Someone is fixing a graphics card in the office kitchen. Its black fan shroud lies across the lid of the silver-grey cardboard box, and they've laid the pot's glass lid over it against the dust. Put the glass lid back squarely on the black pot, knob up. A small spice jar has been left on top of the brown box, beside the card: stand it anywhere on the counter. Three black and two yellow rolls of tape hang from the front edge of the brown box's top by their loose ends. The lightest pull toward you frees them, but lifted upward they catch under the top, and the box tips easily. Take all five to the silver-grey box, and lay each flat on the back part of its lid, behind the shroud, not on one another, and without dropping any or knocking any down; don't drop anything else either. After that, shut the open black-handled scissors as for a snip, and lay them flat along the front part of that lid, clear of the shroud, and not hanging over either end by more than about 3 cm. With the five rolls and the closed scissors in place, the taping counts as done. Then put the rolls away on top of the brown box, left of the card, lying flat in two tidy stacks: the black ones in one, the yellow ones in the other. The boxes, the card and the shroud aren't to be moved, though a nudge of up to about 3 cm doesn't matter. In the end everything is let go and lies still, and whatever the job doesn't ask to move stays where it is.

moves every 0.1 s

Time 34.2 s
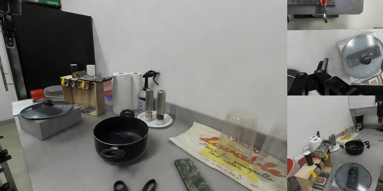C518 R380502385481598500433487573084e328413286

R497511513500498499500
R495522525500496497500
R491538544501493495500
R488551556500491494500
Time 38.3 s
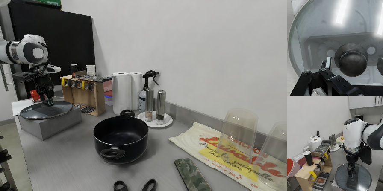C518 R370574433499600500415500552074e368424355

R502501500
hold
hold
hold
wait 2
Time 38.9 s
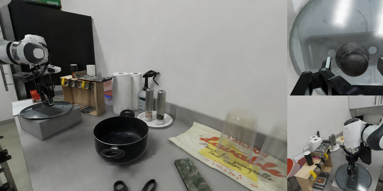C518 R371575433500600500415500552074e368425355

R500500500500500500460
R500500500500500500460
R500500499500500500460
R500500499500500500460
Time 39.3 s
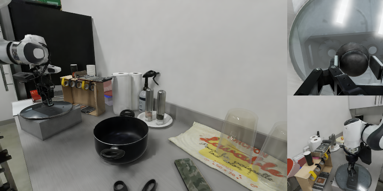C518 R371575433500600500415500552052e368425355

R500500499500500500460
R499500500500500500460
R499487500500500500460
R499474500500500500460
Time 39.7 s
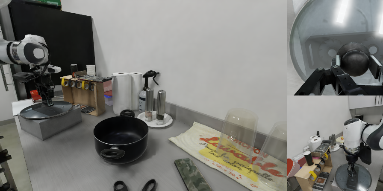C518 R371575433500600500415500552047e368424354

R512457495
R524440489500502500490
R549445478500503500490
R568456467500504500490
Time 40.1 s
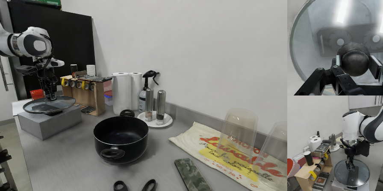C518 R379565432500600500416500554047e368420349

R577472457499505500490
R580484452499505501490
R578489454499505501490
R575489457500505501490
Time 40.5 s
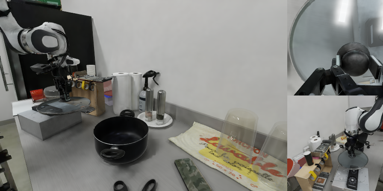C518 R402563422501600499419501559047e372418342

R573488461501505501490
R573487465501505501490
R575486468502504501490
R578487470502504502490
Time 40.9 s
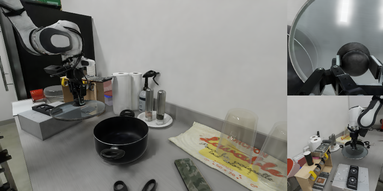C518 R429562408502600499424502565047e378419338

R579490471501505502490
R579492472501505503490
R579494474501505503490
R579495475501505503490
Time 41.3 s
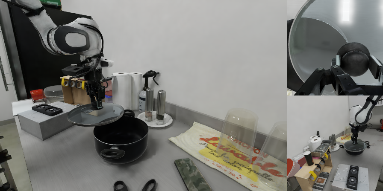C518 R454562396503600498428503570047e386422336

R575496477501504503490
R570497480502504503490
R556503487502503503490
R544509492502502503490
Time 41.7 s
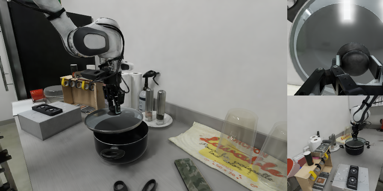C518 R474563388503600498432504573047e395428335

R525513500502500503490
R512514505503499504490
R504506507503499503490
R502498508503499503490
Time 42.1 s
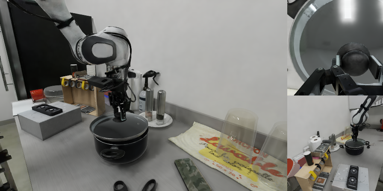C518 R478569386501600497433503574047e400432337

R502492507503499502490
R502488507503499501490
R501488507503499501490
R500489506503499502490
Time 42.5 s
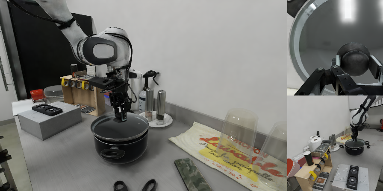C518 R479570387501600498432503574047e400433337

R499490505503499502490
R498491502
R497493500
R497495498
